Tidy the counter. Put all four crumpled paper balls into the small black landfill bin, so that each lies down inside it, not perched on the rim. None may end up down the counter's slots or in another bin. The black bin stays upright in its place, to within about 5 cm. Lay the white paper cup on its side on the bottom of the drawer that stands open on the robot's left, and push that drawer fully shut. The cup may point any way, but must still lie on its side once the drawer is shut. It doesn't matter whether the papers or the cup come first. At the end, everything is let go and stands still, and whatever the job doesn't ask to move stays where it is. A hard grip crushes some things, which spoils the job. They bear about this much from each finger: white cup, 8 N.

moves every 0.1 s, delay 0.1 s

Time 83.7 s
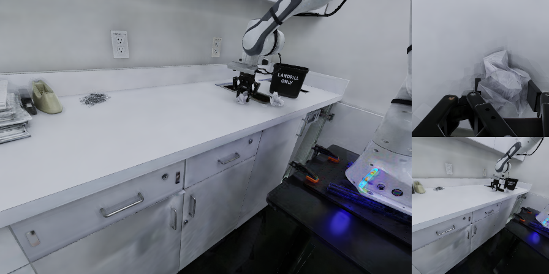C529 R554575494500600501422500562055e609445411

R501502498
R501502498
R501502498
R501502498
R501502498
R501502498
R501502498
R501502498
R501502498
R501502498
R501502498
R502487498
R502473498
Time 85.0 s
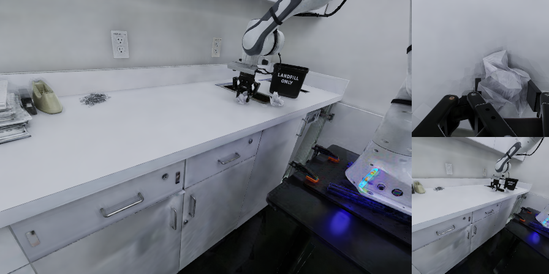C529 R554575494500600500422500562054e610445411

R504448499501500500490
R505423502
R516405510504499502490
R529397517505499501490
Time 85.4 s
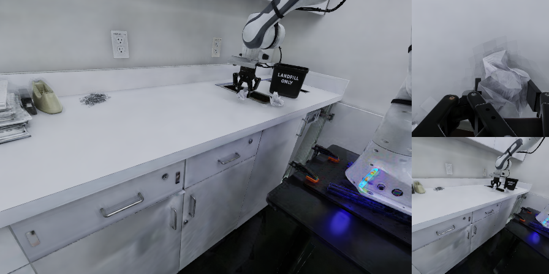C529 R553567494500600498422501562054e612443409

R549407527506497500490
R563421535506497500490
R573440542505496499490
R577453545505495499490
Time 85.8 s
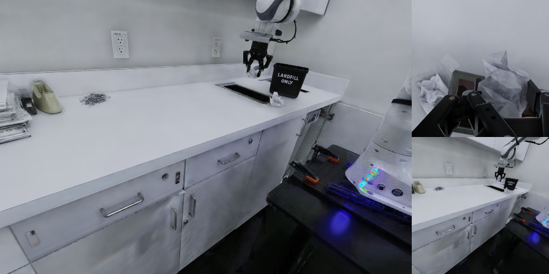C529 R564543502498600500420498560054e622437403

R577461548505495498490
R576463548505495498490
R574462548505495498490
R573462549505495498490
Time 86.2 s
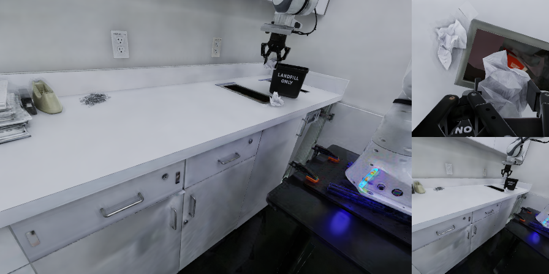C529 R587534516498600502417497556054e627436405

R572463551504495498490
R571465552504495498490
R570466554504496499490
R569466555504496499490
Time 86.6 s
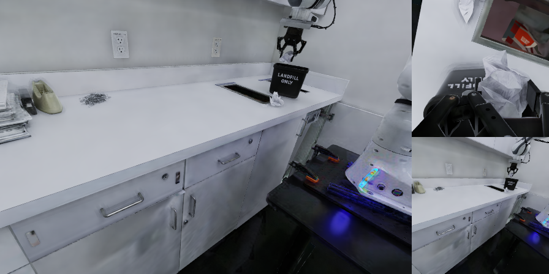C529 R610526529499600505414496552054e630437409

R560483549500496495490
R551499543496497492490
R531523531492498487490
R516540523490500484490
